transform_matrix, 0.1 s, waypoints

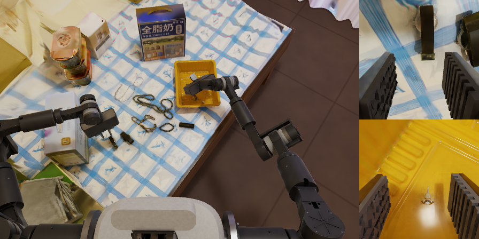R 782 -99 49, 50 35 -79, 57 -82 0, 36. L 470 285 122, -6 -2 -100, 50 -87 -1, 29. Camera -31 -48 1345, 43 1 -90, 1 -100 0
right matrix: 0.655 0.566 0.501 0.782 0.446 -0.824 0.349 -0.099 0.610 -0.005 -0.792 0.049; gripper: 0.036
left matrix: 0.865 0.498 -0.055 0.470 0.498 -0.867 -0.021 0.285 -0.058 -0.009 -0.998 0.122; gripper: 0.029

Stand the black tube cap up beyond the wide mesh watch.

right matrix: 0.654 0.568 0.500 0.782 0.447 -0.823 0.351 -0.099 0.611 -0.006 -0.792 0.049; gripper: 0.037
left matrix: 0.915 0.404 -0.002 0.438 0.404 -0.915 -0.003 0.293 -0.003 0.002 -1.000 0.201; gripper: 0.031
